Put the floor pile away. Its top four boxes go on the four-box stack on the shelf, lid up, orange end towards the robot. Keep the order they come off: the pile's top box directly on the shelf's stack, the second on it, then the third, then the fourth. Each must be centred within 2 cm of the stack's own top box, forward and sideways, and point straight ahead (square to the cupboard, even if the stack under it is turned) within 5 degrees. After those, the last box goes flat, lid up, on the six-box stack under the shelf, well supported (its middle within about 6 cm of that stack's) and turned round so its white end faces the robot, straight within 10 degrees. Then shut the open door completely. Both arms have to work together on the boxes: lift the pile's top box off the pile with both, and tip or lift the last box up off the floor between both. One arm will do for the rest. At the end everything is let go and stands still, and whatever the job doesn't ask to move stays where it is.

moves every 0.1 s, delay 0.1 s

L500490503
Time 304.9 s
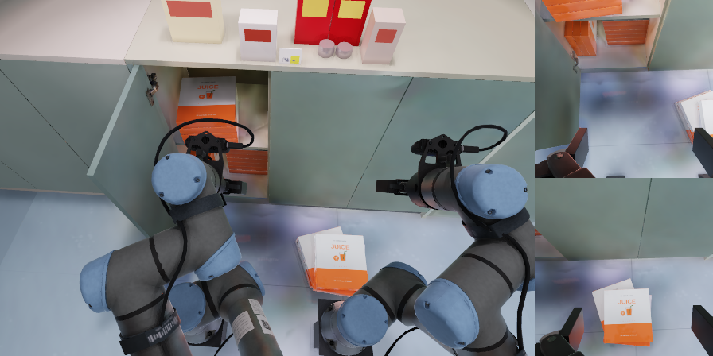C558 R579661343503586550600502491088 L470666348503589546599501490088

L502465511
L504435523501501500500
L508417536502501500500
L512416545503501500500
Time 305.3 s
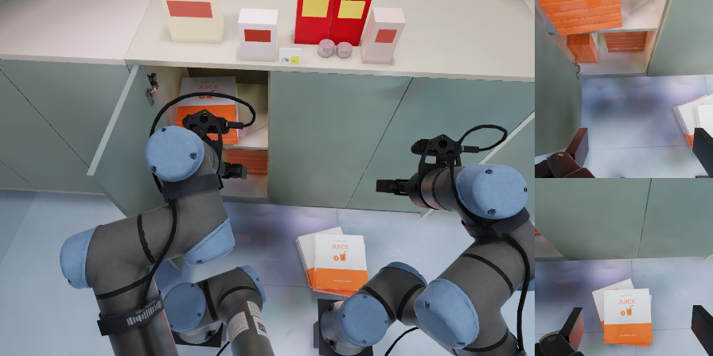C558 R579661343503586550600502491088 L471651353504588547599502489088

L516429545
L513453533502501499500
L507479516
L502496504
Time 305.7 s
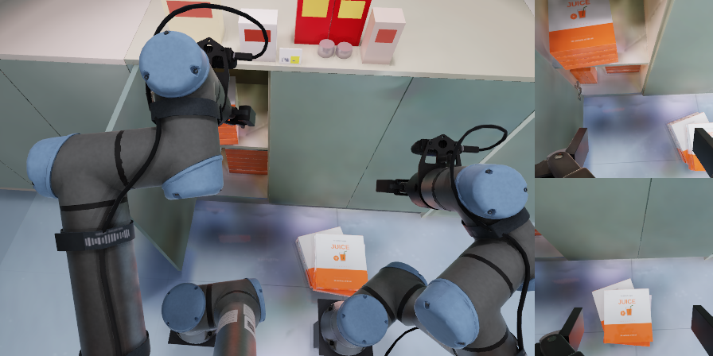C558 R579661343503586550600502491088 L476627366505587549599501488088

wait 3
R497503504499501500500
R489514514496505499500
R478530527491511498500
R468548538487516497500
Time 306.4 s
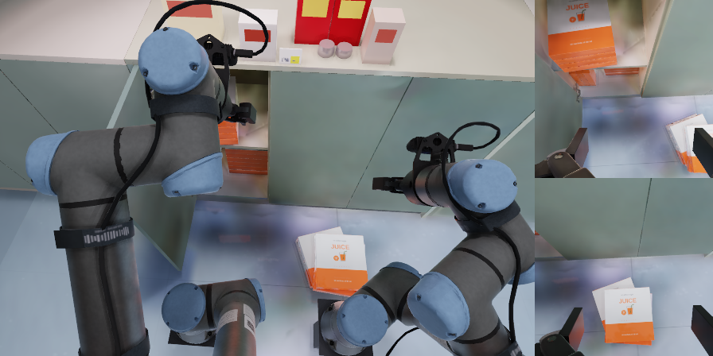C558 R577664346505588547599501488088 L476627367505587549599501488088

R463564544484520495500
R463579543483523493500
R468591538483526490500
R474597528485526488500
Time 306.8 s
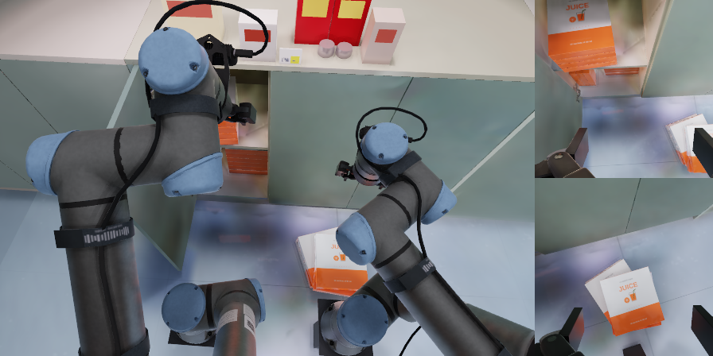C558 R565688362520595526592490463088 L476627367505587549599501488088

R482597518487525487500
R489591509489523486500
R496578502492520487500
R500561497494515489500
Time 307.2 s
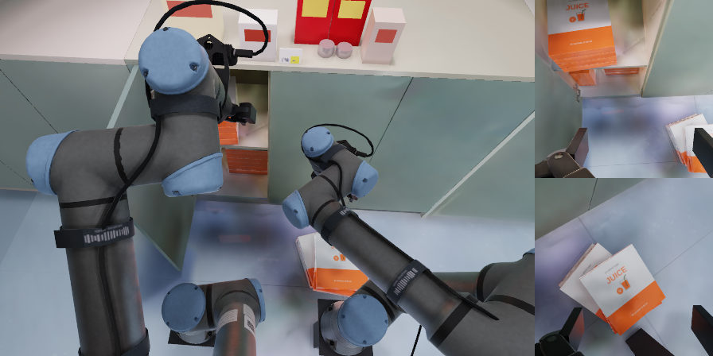C558 R559723368539592500574469440088 L476627367505587549599501488088

R502538496497509493500
R501517498498504497500
R500504500
hold
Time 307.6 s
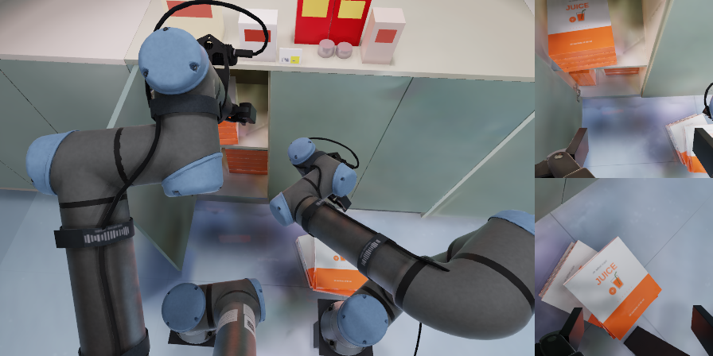C558 R559736367546588491564460434088 L476627367505587549599501488088

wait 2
R498503502
R492510507502501500500
R483522514503502499500
R474535520505504499500
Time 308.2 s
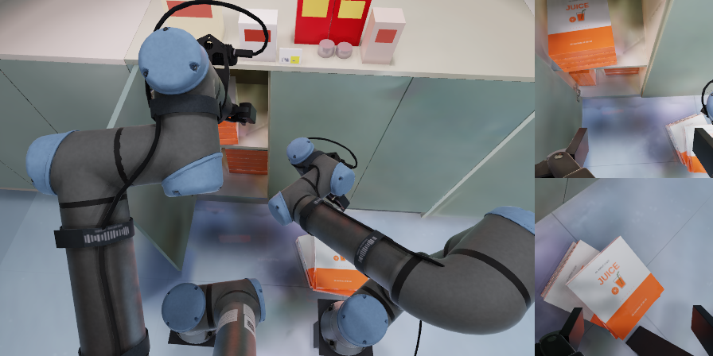C558 R557738369546588492563461433088 L476627367505587549599501488088

R467548524505506499500
R461559526507507500500
R459570525508508499500
R458581521509508499500
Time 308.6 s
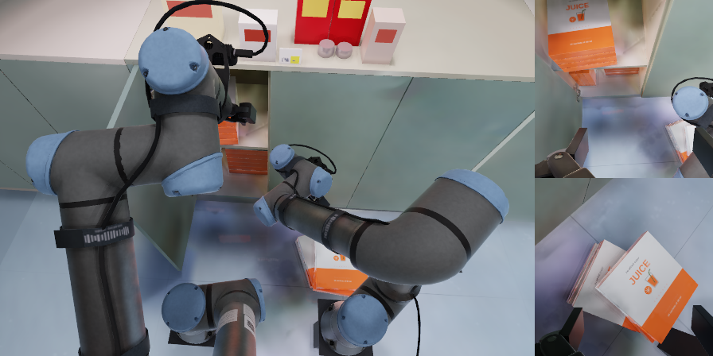C558 R545756378547588495557466425088 L476627367505587549599501488088

R460589516510509500500
R463595510510510500500
R469600503510510500500
R476602496510510500500
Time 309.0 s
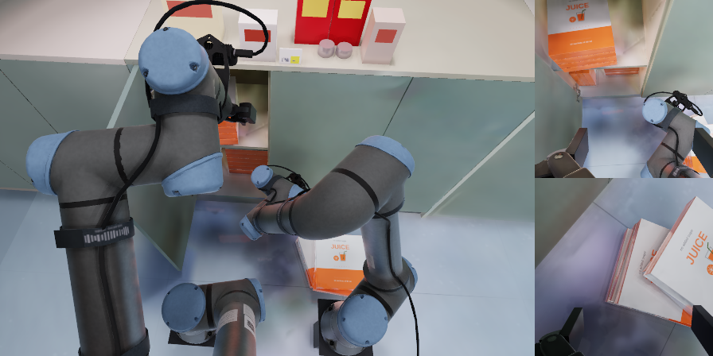C558 R531789385547588500547475415088 L476627367505587549599501488088

R484600489510510501500
R492596483510510501500
R499589479509509501500
R505580477509508501500
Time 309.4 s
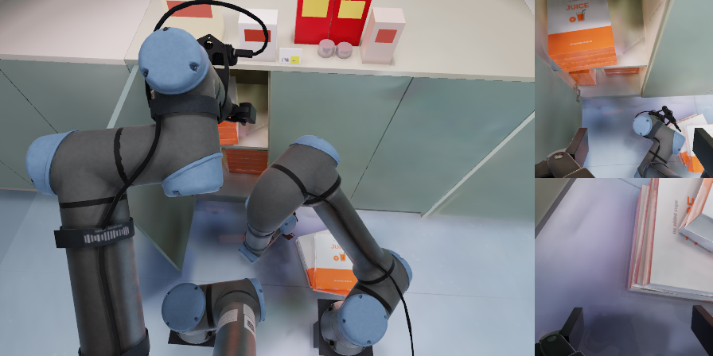C558 R526825381547588506536487407088 L476627367505587549599501488088

R509570476508508502500
R512559477507507502500
R513547480505505501500
R511533485504503501500
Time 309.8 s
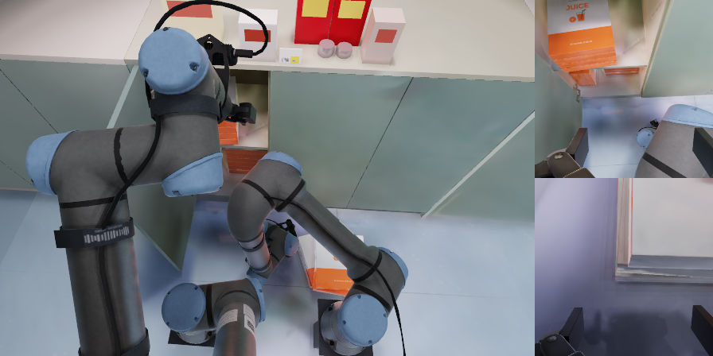C558 R529850372546588510527497404088 L476627367505587549599501488088

R507520490502502500500
R503508495
R501502498
hold
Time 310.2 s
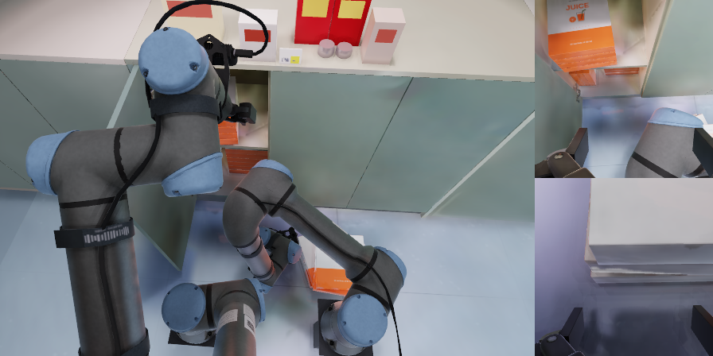C558 R531857369546588511524500403088 L476627367505587549599501488088

hold
hold
R505504501500500500460
R509508502500500500460
R510509503500500500460
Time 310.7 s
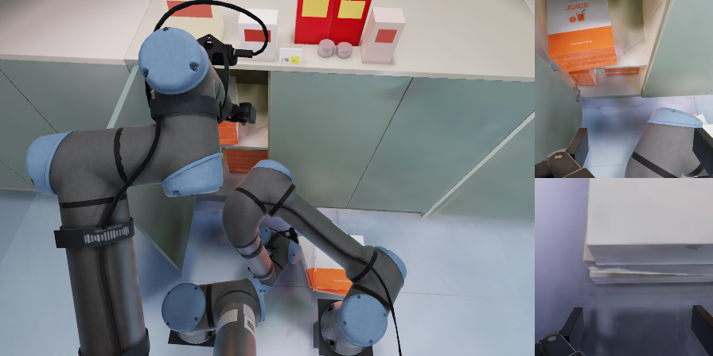C558 R532858369546588511524499403080 L476627367505587549599501488088

R507505503500500500460
R506502503500500500460
R506500502501500500460
R506500502501500500461
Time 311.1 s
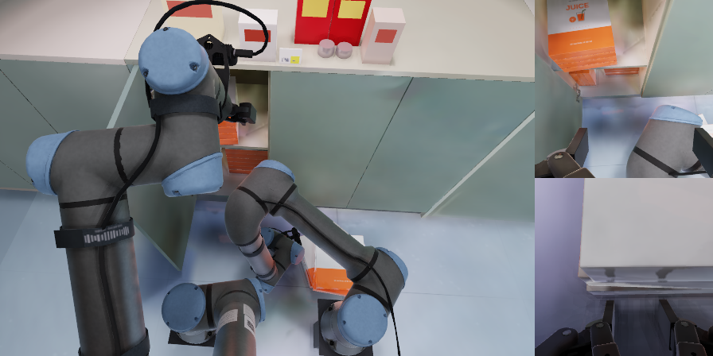C558 R534860370546588511524499403032 L476627367505587549599501488088

R508500505501502500476
R511500509500505500490
R513500511501507500500
R514499511501507500500
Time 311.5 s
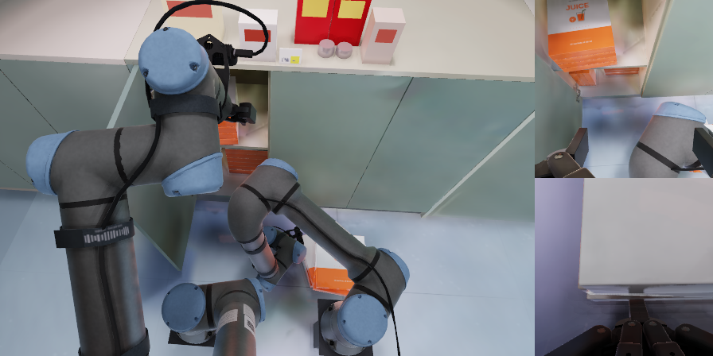C558 R538860371546588510521500402000 L476627367505587549599501488088

R512499512502507500500
R513499512501507500500
R513499511502507500500
R514499510501507501500
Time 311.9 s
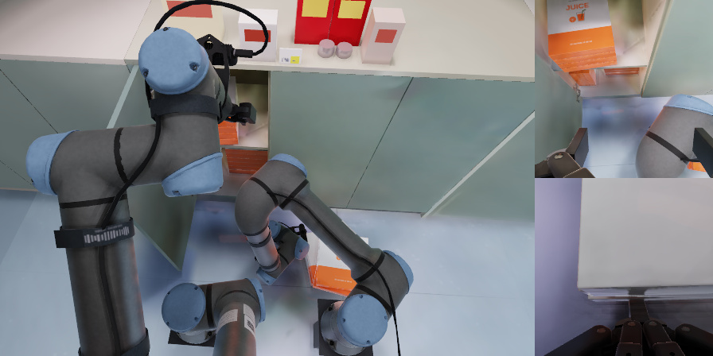C558 R542860375547588507512502401000 L476627367505587549599501488088

R515499510502507500500
R515499510501507500500
R514499510502506500500
R511499508501505500500
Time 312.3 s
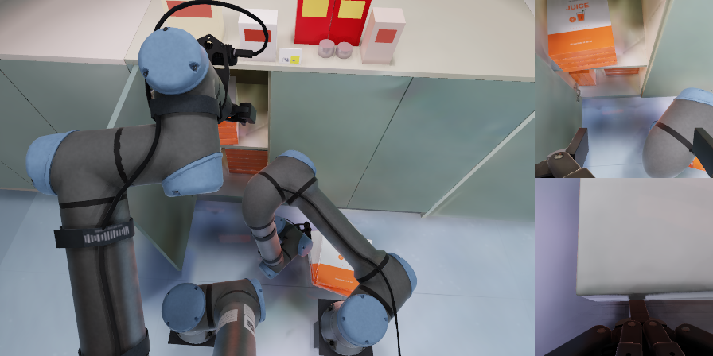C558 R548860378547588505504503400000 L476627367505587549599501488088

R511499508501505500500
R513499508501506500500
R516498509501507500500
R515498508501507500500
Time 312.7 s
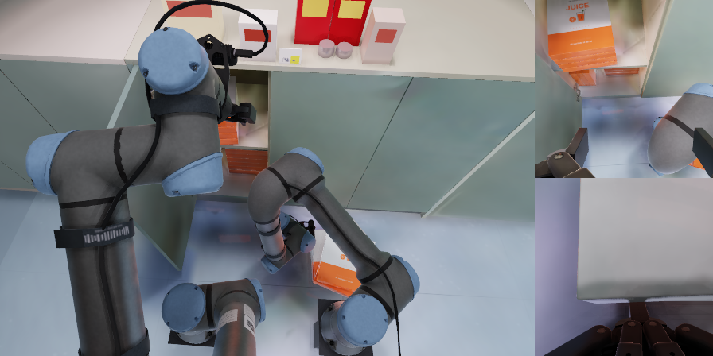C558 R552860380547588502497504400000 L476627367505587549599501488088

R515499508501507500500
R510499506501504500500
R511499505501504500500
R513499505501505499500
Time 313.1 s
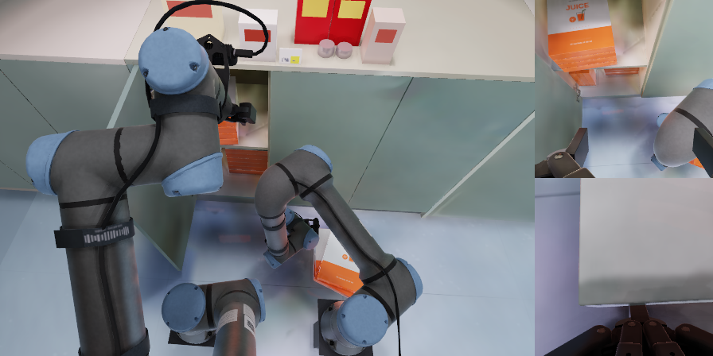C558 R556860382547588500490505401000 L476627367505587549599501488088

R517499507502507499500
R516499507502507499500
R516499506502507500500
R516499506501507500500
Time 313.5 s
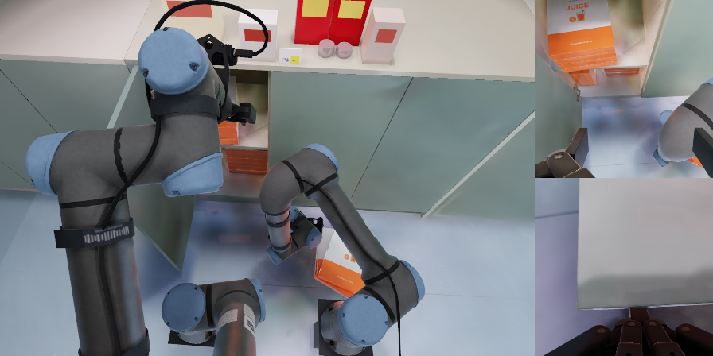C558 R562860384548588498482507402000 L476627367505587549599501488088

R513499505501505500500
R513498505501505500500
R514498504501505500500
R517499504501507500500
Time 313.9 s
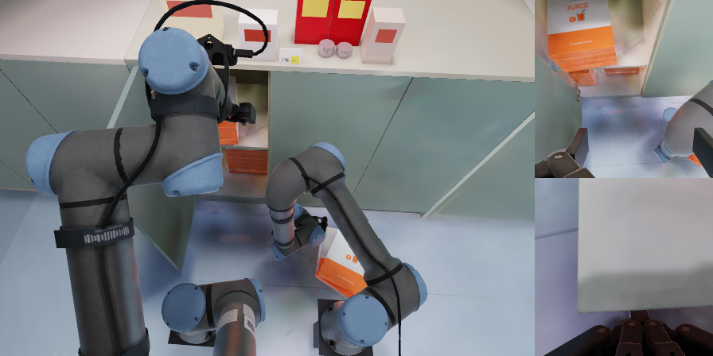C558 R567860385547588496476508403000 L476627367505587549599501488088

R516499504501507499500
R517499505501507499500
R512499504501504499500
R512499503501504500500
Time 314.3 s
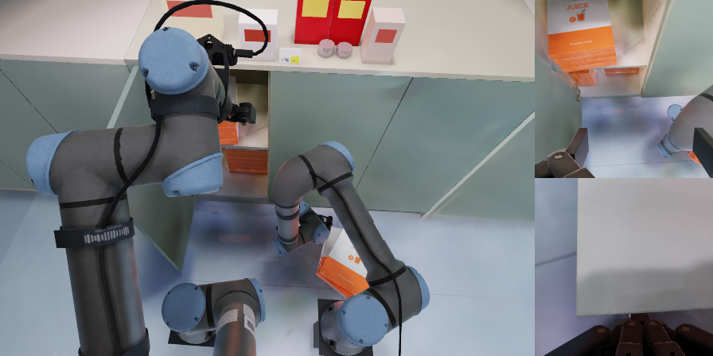C558 R572860386548588493468509406000 L476627367505587549599501488088

R513499502501505500500
R517499502501507500500
R517499503501507499500
R517498503502507499500
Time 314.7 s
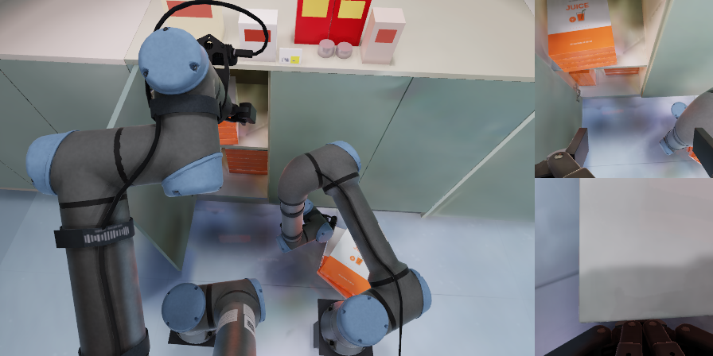C558 R577860386547588490462510408000 L476627367505587549599501488088

R518498502502507499500
R517498501501506500500
R518499500501506499500
R517499501501507499500
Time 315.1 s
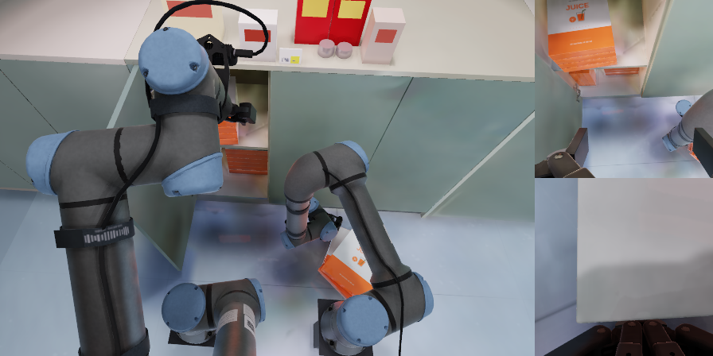C558 R583860387547588488455512412000 L476627367505587549599501488088

R518499501501507499500
R518499500501507500500
R513499500501505500500
R512499500501505499500
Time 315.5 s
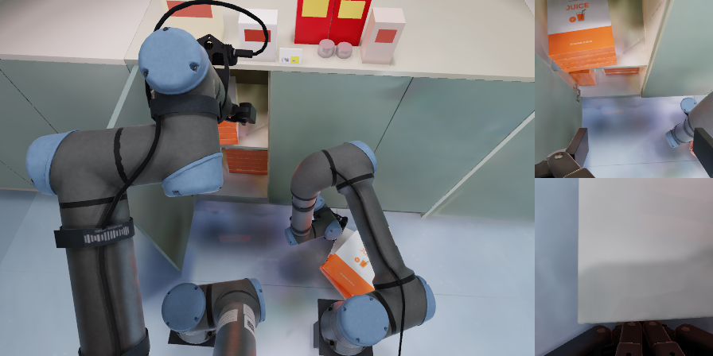C558 R589860386546587485448513416000 L476627367505587549599501488088

R513499499501505499500
R518499498501507499500
R518499498501507499500
R517499498501507499500
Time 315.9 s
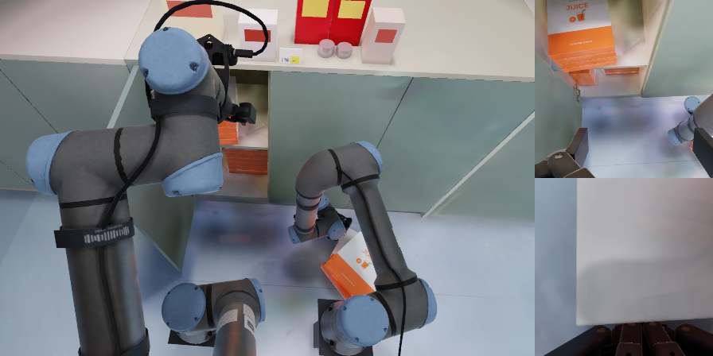C558 R594860386546587483442515420000 L476627367505587549599501488088

R517499498501506499500
R517499497501506499500
R517499497501507499500
R517499496501507499500
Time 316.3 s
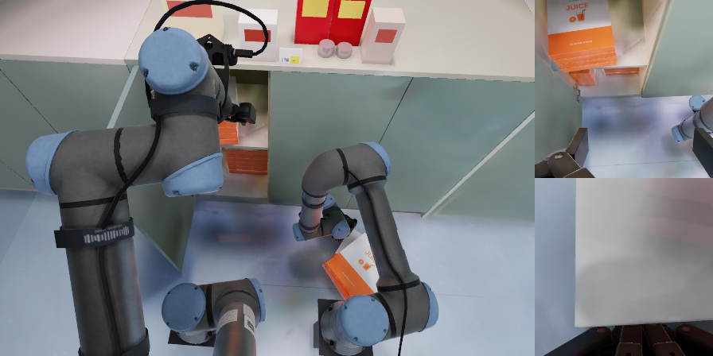C558 R599860384545587480436517425000 L476627367505587549599501488088

R518499496501507499500
R517499496501507499500
R512499498501505500500
R512499497501505500500
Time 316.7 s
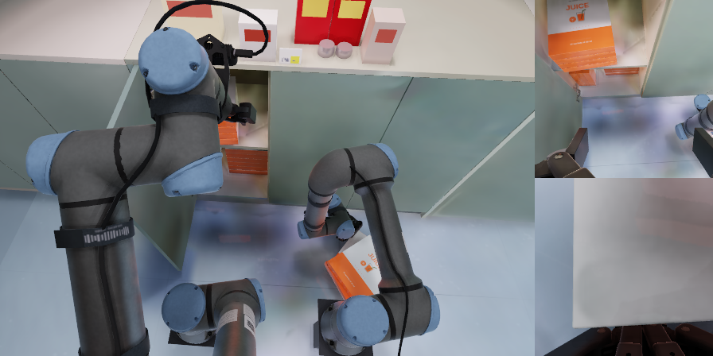C558 R605860383545587478430518431000 L476627367505587549599501488088

R513498496501505499500
R517498494500507499500
R517498494500506499500
R516499495501506499500
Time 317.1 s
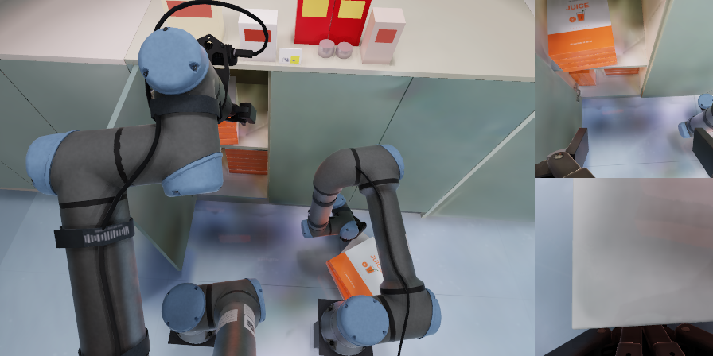C558 R610860381543587475426519436000 L476627367505587549599501488088

R515499494501506499500
R516499493501507499500
R516499491500507499500
R516499492501507499500
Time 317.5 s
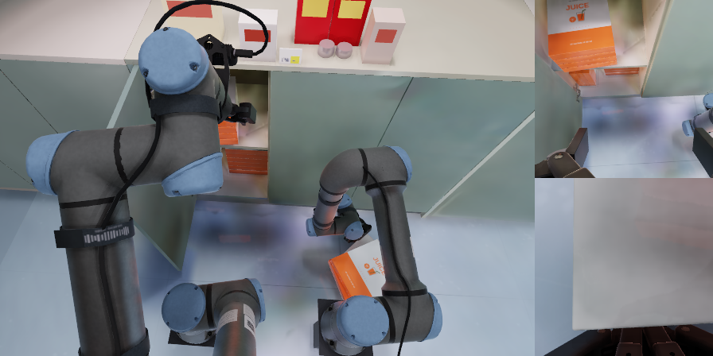C558 R615860378542586473421520442000 L476627367505587549599501488088

R516499492501507499500
R516499493501507499500
R510499495500505499500
R510499494500504499500
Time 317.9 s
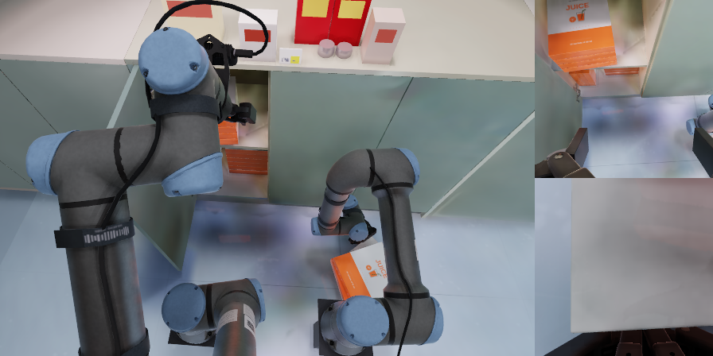C558 R620860375541586470417522449000 L476627367505587549599501488088

R512499493500505499500
R515499490501507499500
R514499491501507499500
R513499491501506499500
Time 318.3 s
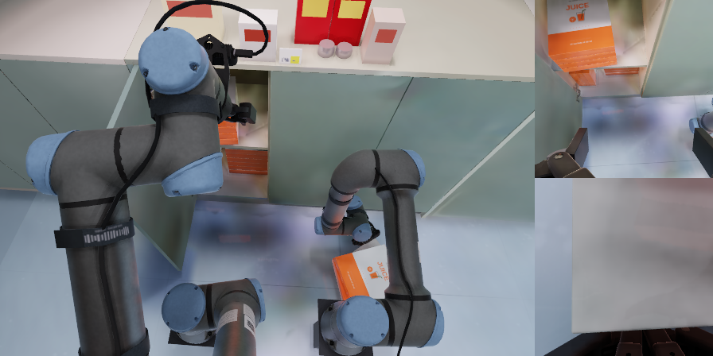C558 R624860372540586468414523455000 L476627367505587549599501488088

R509499494500504499500
R503496501
R497493508
R496488510
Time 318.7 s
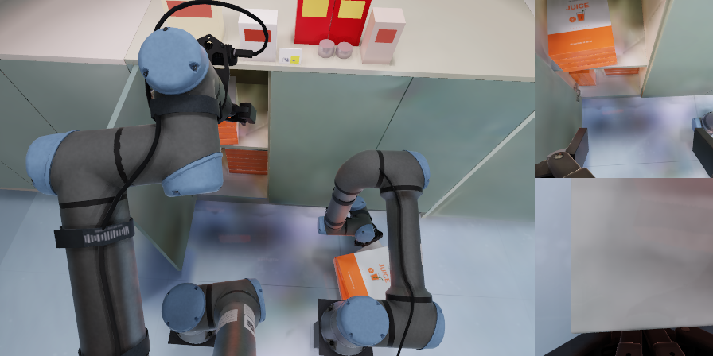C558 R626859371539586466412524459000 L476627367505587549599501488088

R497485510
R498483507
R498483507
R497483507
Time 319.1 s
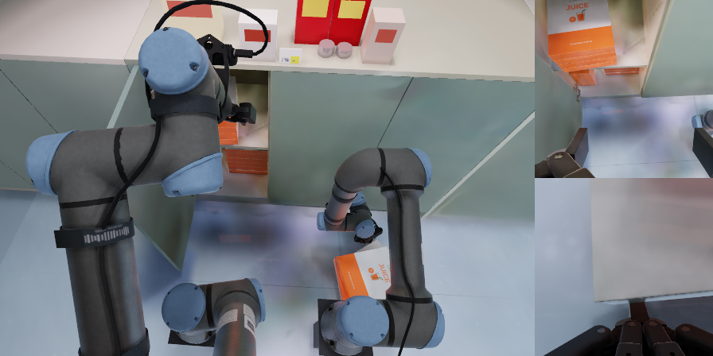C558 R625854373539586466412524459000 L476627367505587549599501488088

R498489505
R499495502
hold
hold
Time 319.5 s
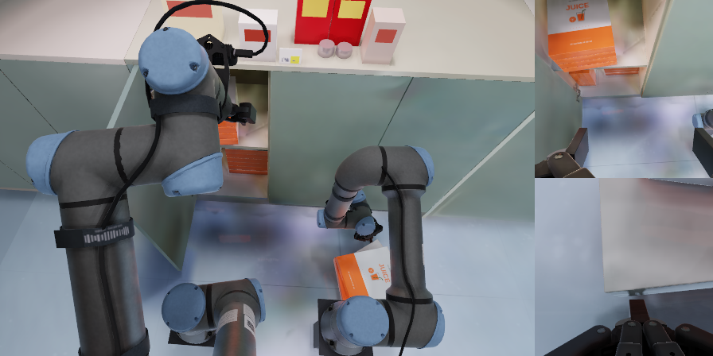C558 R624851375539586466412524459000 L476627367505587549599501488088

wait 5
R507487508504505504500
R522461520512514511500
R531449524515517514500
R522465515510511509500
R507490504503503503500
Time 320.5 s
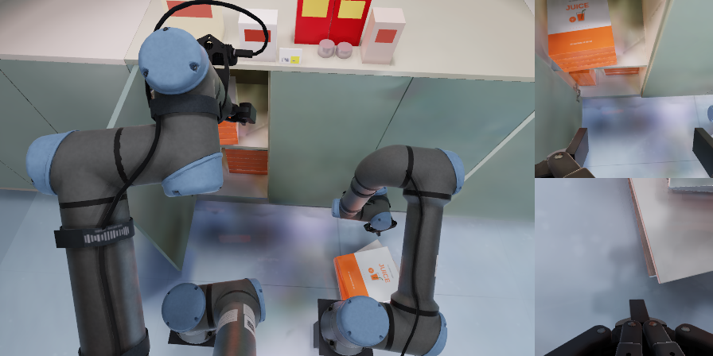C558 R632839381524593474405518475000 L476627367505587549599501488088

hold
hold
hold
hold
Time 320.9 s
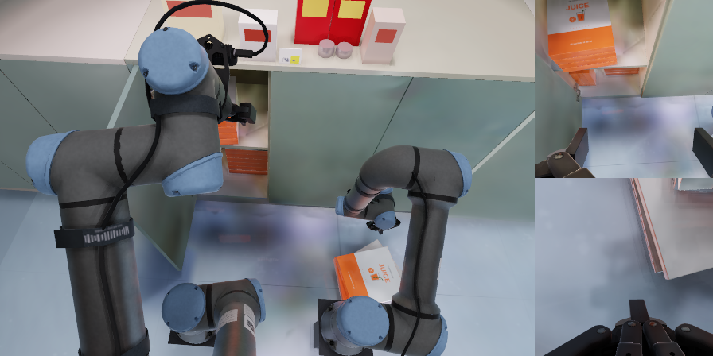C558 R633837381523594475404517477000 L476627367505587549599501488088

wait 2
R505498489498505501500
R517492463495519505500
R529481430492536509500
R532470407490549512500
R524464402488553512500
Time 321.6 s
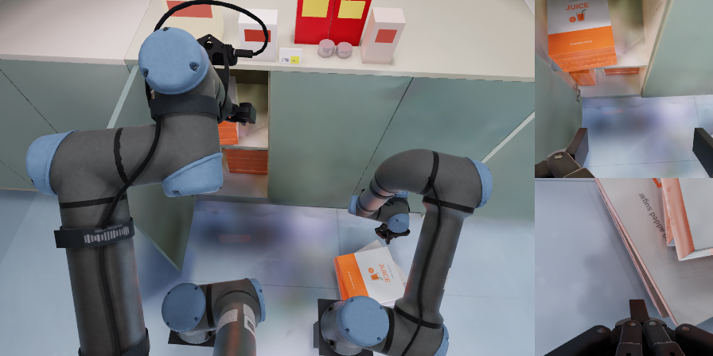C558 R638834364506593463400508505000 L476627367505587549599501488088

R513464415489548511500
R505473444492533507500
R501486475497515503500
R501496495499504501500
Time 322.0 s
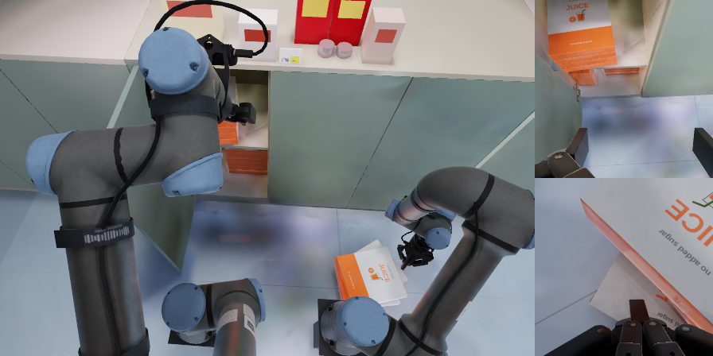C558 R642823336473587458416500554000 L476627367505587549599501488088

hold
R501499501
hold
hold
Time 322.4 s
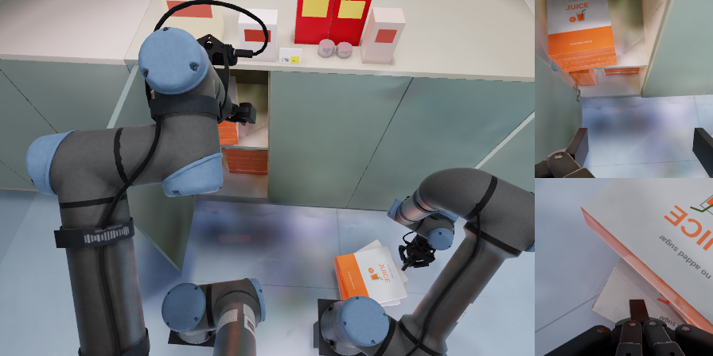C558 R642822335471586458417500556000 L476627367505587549599501488088

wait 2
L501502501499501500500
L505509504498503498500
L511520508497507495500
L516530512497511491500
L520535515497515488500
L523537517498516485500
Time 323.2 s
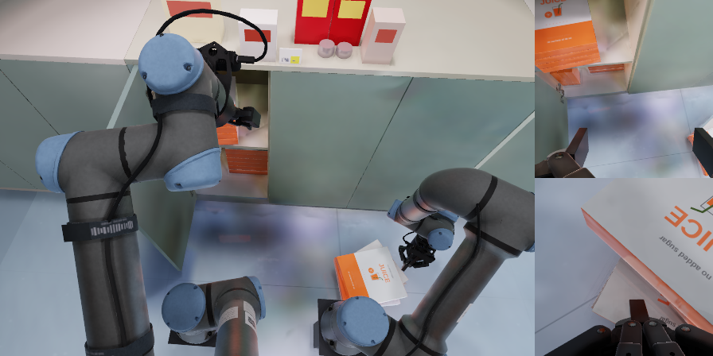C558 R642822335471586458417500556000 L481635370516588545597493478088

L524538520500517483500
L523536522503517480500
L521531524507516479500
L517525525510513477500
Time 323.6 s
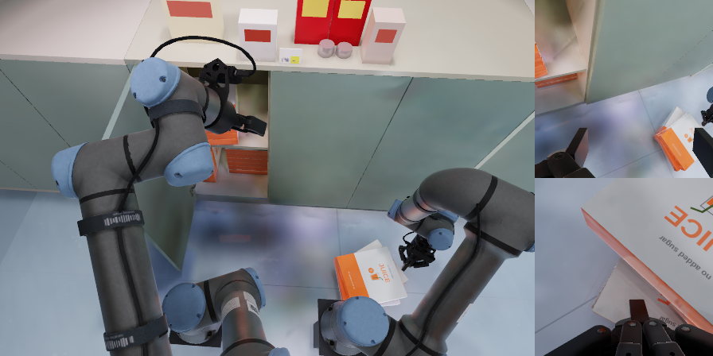C558 R642822335471586458417500556000 L490648377545581538586472458088

L511518526513510478500
L504512526516508478500
L499506526518505480500
L493503524518502482500
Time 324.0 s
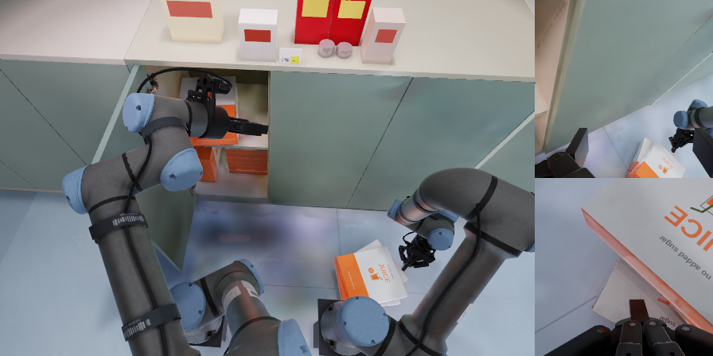C558 R642822335471586458417500556000 L494655386570557542569458441088

L490500521517499485500
L487499517514498488500
L489498513511498491500
L492498508507498494500
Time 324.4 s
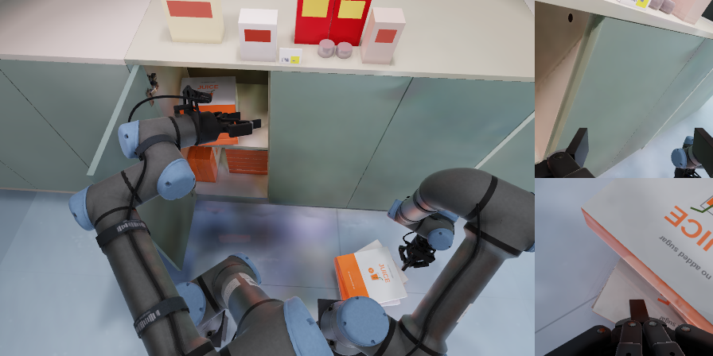C558 R642822335471586458417500556000 L491655394579533551561458433088

L497500503503499497500
hold
hold
hold
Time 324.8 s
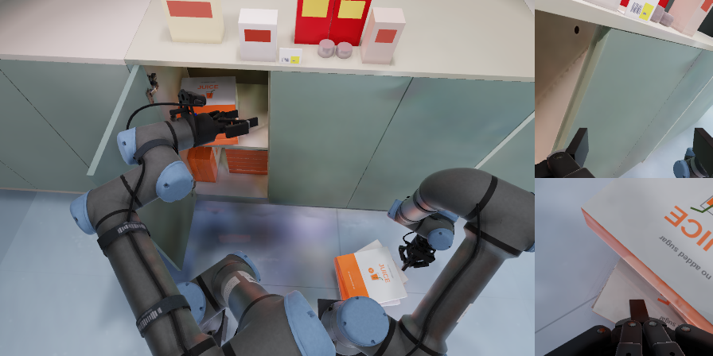C558 R642822335471586458417500556000 L490655395580528553560458432088

hold
L500499501
L503499502501500496500
L507498505501501491500
L510498507502501485500
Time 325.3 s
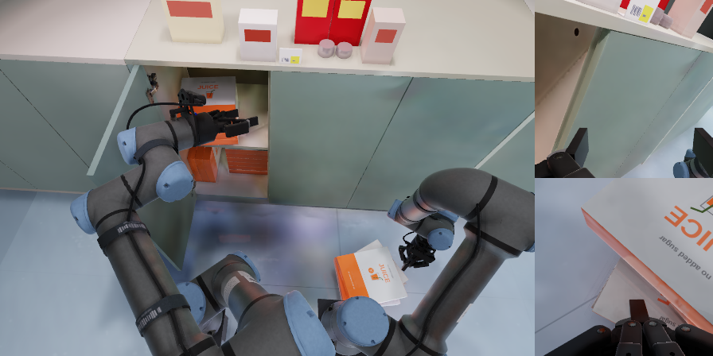C558 R642822335471586458417500556000 L490654396581525554559457432088

L510498509502501481500
L509498510503500478500
L506498513502499475500
L501499515502497473500
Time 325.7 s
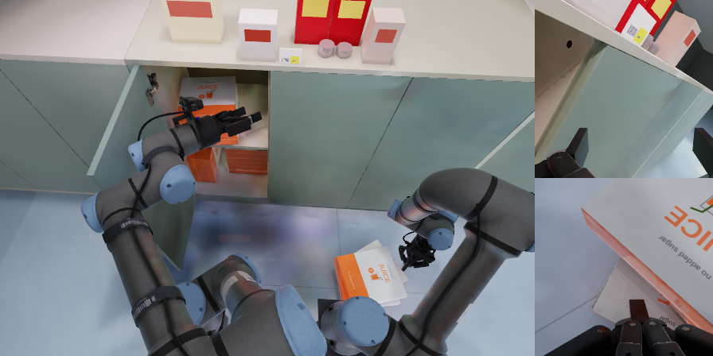C558 R642822335471586458417500556000 L494653399585504553546445430088

L494502518501494471500
L488507519500491470500
L481514520498488470500
L475521520497486471500
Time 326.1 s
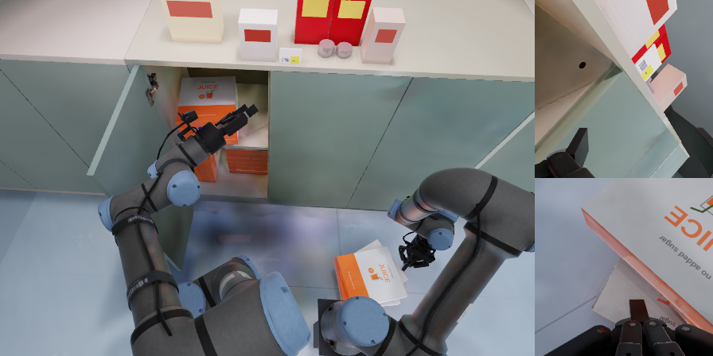C558 R642822335471586458417500556000 L491654406575474560529431434088

L469528519496484473500
L466536517494483475500
L465542513492482478500
L465547509491481481500
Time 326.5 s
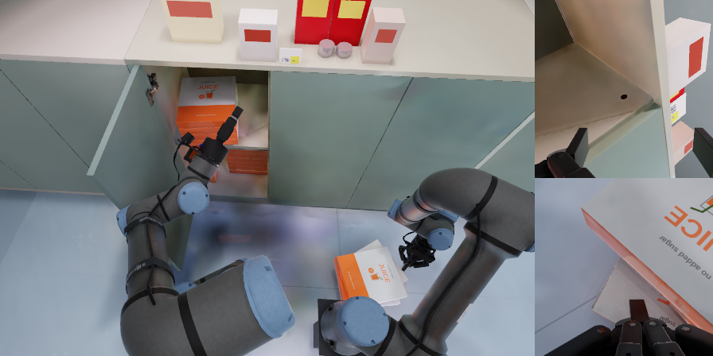C558 R642822335471586458417500556000 L480664413549457576516419444088

L466549504491482484500
L469549501491483486500
L473546498491485489500
L479539496492487492500
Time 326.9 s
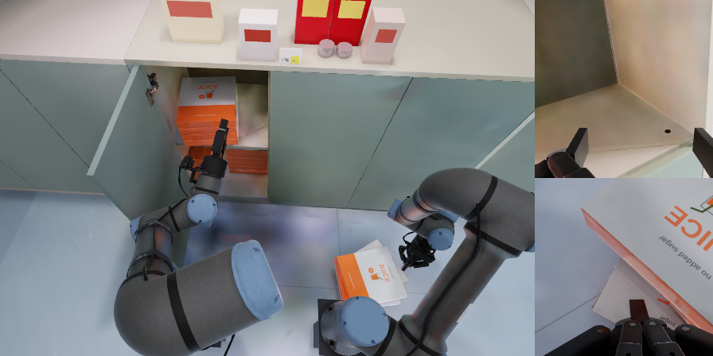C558 R642822335471586458417500556000 L468682415522460589510410457088

L484531495493491495500
L491519496496494497500
L496509498498498499500
L499503499
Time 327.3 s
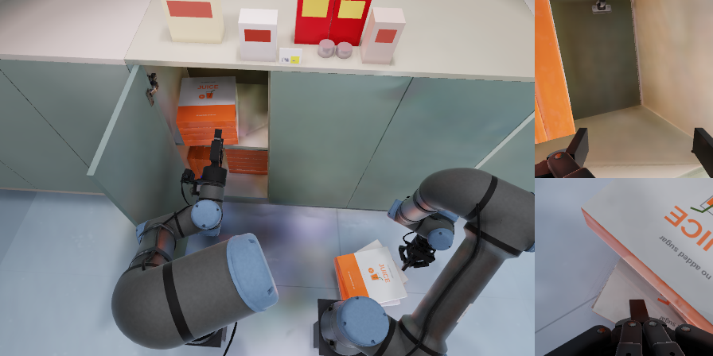C558 R642822335471586458417500556000 L463692414510466593509407465088

hold
hold
hold
L497501502499498499500
L487504508498495497500
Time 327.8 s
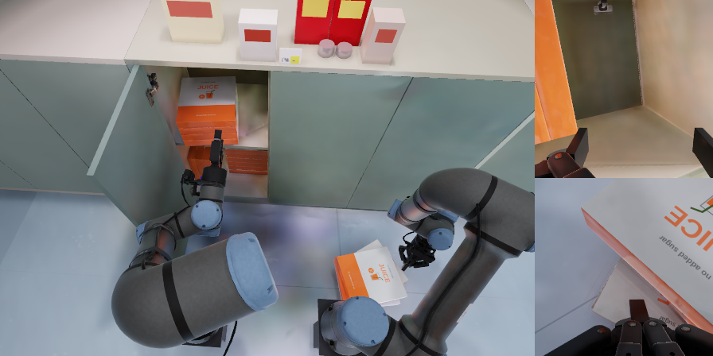C558 R642822335471586458417500556000 L462692414509466594508407465088

L474508516496490494500
L461515523495486492500
L453522527493482491500
L447530528491479491500
